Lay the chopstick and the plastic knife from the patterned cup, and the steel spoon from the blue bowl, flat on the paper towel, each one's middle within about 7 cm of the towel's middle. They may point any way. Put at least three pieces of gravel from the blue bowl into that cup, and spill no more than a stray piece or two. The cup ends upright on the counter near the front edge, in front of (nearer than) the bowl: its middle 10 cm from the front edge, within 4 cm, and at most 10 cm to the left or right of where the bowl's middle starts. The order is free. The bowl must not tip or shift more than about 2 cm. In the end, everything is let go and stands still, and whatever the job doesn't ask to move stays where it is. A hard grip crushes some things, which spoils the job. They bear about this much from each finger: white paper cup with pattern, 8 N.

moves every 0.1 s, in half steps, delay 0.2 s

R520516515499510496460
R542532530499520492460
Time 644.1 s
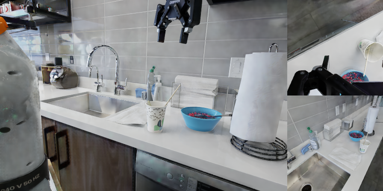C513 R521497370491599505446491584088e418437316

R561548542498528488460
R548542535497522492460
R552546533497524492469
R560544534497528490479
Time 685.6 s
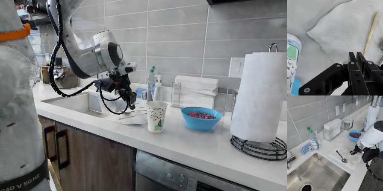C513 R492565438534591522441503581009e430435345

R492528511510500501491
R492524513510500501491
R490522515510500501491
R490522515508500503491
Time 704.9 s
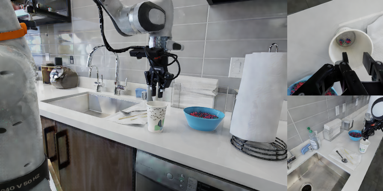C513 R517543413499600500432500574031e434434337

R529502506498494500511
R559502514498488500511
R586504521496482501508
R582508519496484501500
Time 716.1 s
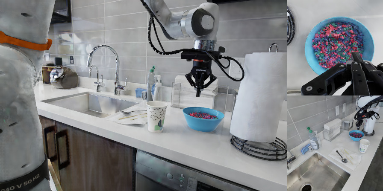C513 R563544423499600500417499555001e470445353

hold
R510520499498486500529
R518540502496472501529
R528558504494460501526
R536570505492456501517
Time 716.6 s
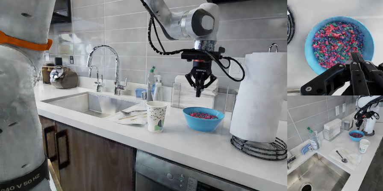C513 R563544423499600500415499553008e471446353

R540572503490452499507
R542572506490452497500
R538570505490450497500
R531570506492450497500
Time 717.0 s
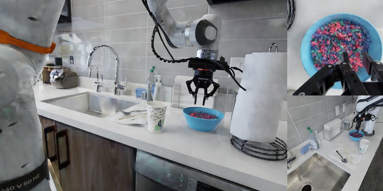C513 R566555423496600496405498531029e478451356

R526570505495458495500
R521570507497468496500
R520560505497480494500
R518550504499488494500
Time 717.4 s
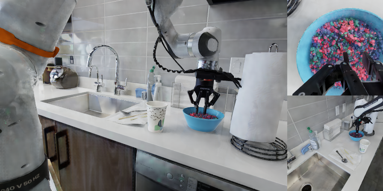C513 R568564423496600492401497512029e482455358

R518530504499492492500
R516514504501494492500
R515504510501494492500
R514500514501496492500
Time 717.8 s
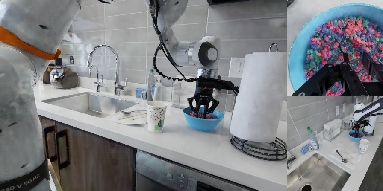C513 R568572423496600491400496506029e485458360

R513502522501496492500
R513504526501496492500
R512506528501498492500
R512506528501498492500
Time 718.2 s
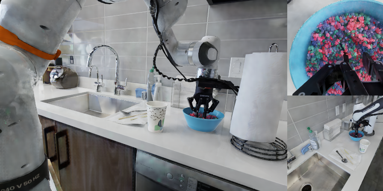C513 R568571425496600492400496505029e486458360

R513506524499498492500
R513506524499500492500
R511506524499500492500
R510508519499500492500
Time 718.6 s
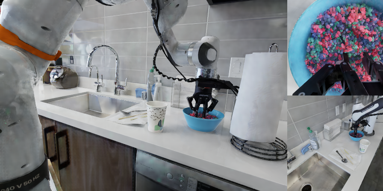C513 R569571428496600493400497504029e486460361

R510512513499500494500
R509510509499500494500
R509510509499500494500
R509506507499500492500
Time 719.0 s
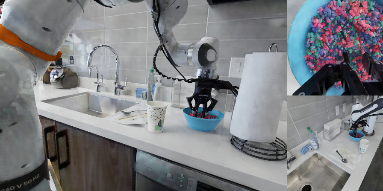C513 R569572429496600494400497504029e487460361

R509506507499500492500
R509504507499500492500
R509504507499500492500
R507504507497502494500
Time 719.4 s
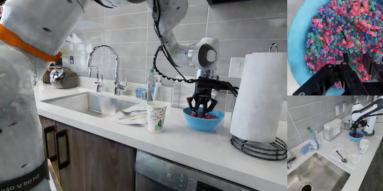C513 R569572430496600494400497504029e487461362

R503504504
R504504501
R504502499
R504502497
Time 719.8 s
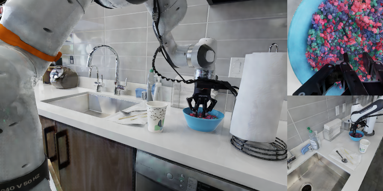C513 R570573431499600493400499504029e487461362

R503502496
R503502496
hold
hold
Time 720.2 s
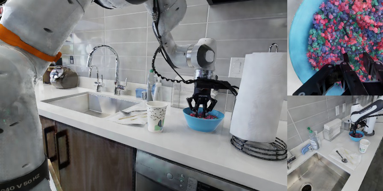C513 R570573431500600493400500505029e487461363

hold
hold
R498502500500498500471
R498500498500498500471
R498502498500500500474
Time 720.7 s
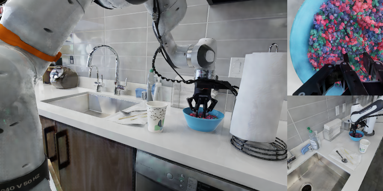C513 R570573431500600493400500505028e487461363

R498502500500500500484
R498484500502508500490
R498468500502516500490
R496440499504528499490
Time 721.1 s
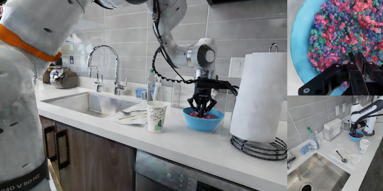C513 R571572431500600493400500505011e487461363

R494414499506536499490
R484394498508542501490
R473382492508546503490
R455382486508548503490
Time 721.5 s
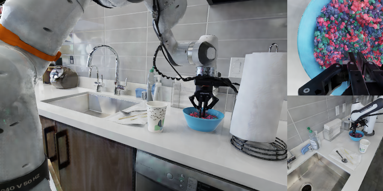C513 R573568431501600494402502518011e486460362

R442388482508550503490
R432404479505544505490
R427418474505540505490
R435438475503530504490
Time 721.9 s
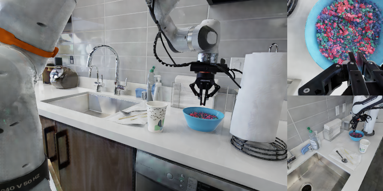C513 R571552431502600498410502543011e480453359

R443454476503522504490
R452468480501514506490
R460478485501508506490
R465484487501504506490
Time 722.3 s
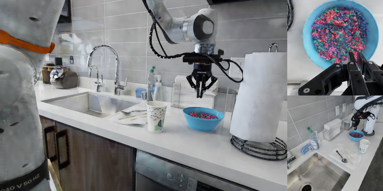C513 R567546430502600499415502553011e475449357

R467486490501504506490
R469484492501502506490
R469482494
R473482492
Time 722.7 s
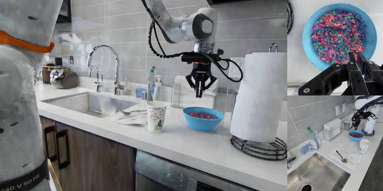C513 R566546429502600499416502555011e474448356

R481486493
R489492494
R496500497
R502504500
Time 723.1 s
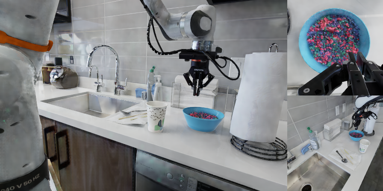C513 R562543428500600500417500555011e472447355

R504506503
R506504503
R505502505
R505502505
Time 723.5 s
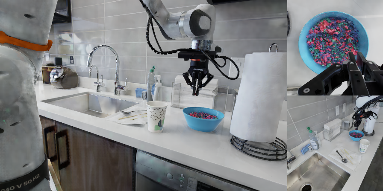C513 R561543427499600499417500556011e471446355

R505502505
R505502505
R505502505
R505502505
R476502495500506498490
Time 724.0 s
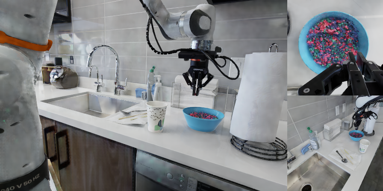C513 R561543427499600499416500555011e470446355

R450502485500510498490
R434502479500512498490
R415496469503516496490
R404492461503518496490
R407490459501518494490
R401492457501518494490
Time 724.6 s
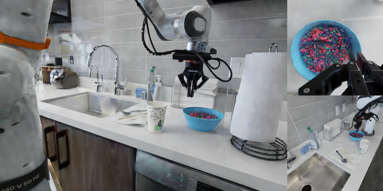C513 R552545426497600499419498559011e465443352

R399494458501518494490
R404496461501516494490
R403496459501518494490
R401496459501518492490
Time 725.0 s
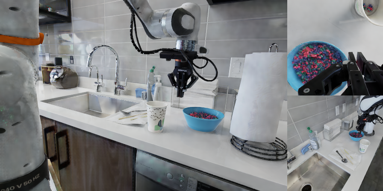C513 R541544422497600499423498563011e457439348

R408496462501518492490
R407502459501518492490
R405510459503518492490
R426512466503516492490
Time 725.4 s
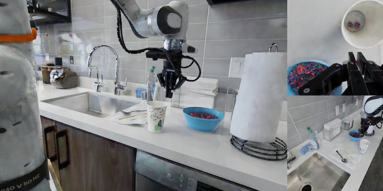C513 R529544417497600499427498568011e447436344

R449530473501512492490
R470546480501508492490
R483556488501506494490
R491560493501506494490
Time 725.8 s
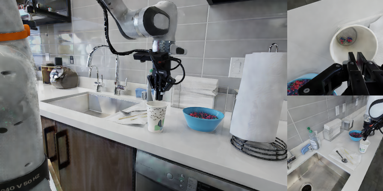C513 R519547414497600499431499572011e439434340

R494546497501504496490
R498532502
R499518504
R499510504501504494490
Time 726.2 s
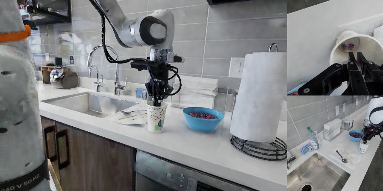C513 R518554412498600500431499573011e440434340

R499506504501504494514
R498504502501504496509
R498478502501504496509
R498450502
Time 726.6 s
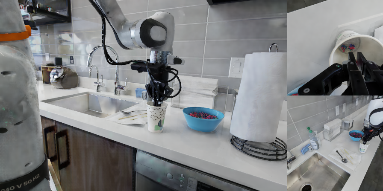C513 R518555412498600500431499573015e441434341

R498432502
R494422497
R491434495
R491448493
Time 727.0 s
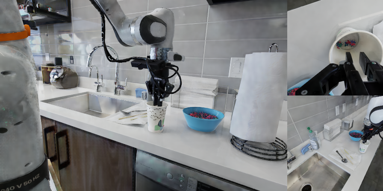C513 R519551413499600501432499573019e439434340

R491468493
R491482493
R493488493
R493490493
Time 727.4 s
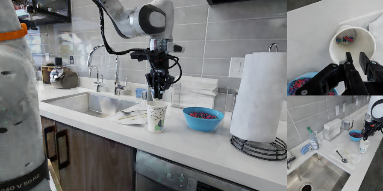C513 R519545413500600501432499573019e436434338

R493490493
R493490493
R495490495
R497492496
R498494498
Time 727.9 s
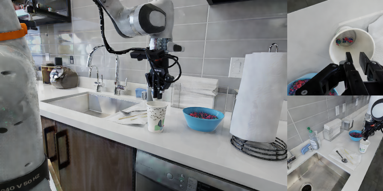C513 R518544413500600501432499573019e435434337

hold
hold
hold
hold
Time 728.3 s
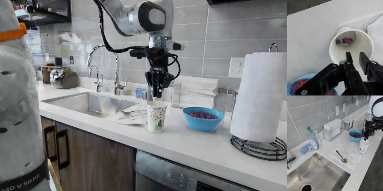C513 R517543413500600500433500574019e434434337

hold
hold
hold
hold
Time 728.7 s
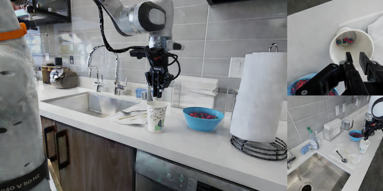C513 R518543412500600500433500574019e434434337

R488504502504508488540
R473506506505518476540
R461508507509526465540
R455508502510528455540
R455504492511530451540
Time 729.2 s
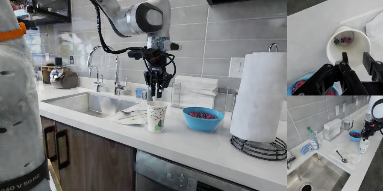C513 R516544414503600501437501578036e432434336

R457502488511530449538
R464502485513530449529
R470504486513530449519
R476508487513530451510
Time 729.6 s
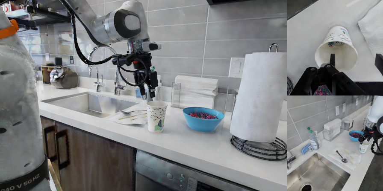C513 R508545417523597504451508587074e420435333

R480510487513530451500
R487512490513530451500
R493514491513530449500
R499516494513528449500
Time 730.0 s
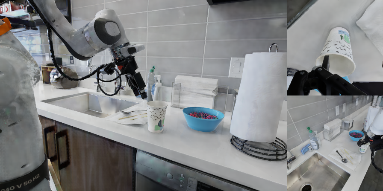C513 R502548417546589502472512595088e404440334

R505518495513528449500
R511520495513526451500
R516522498513526451500
R518522500510522453500
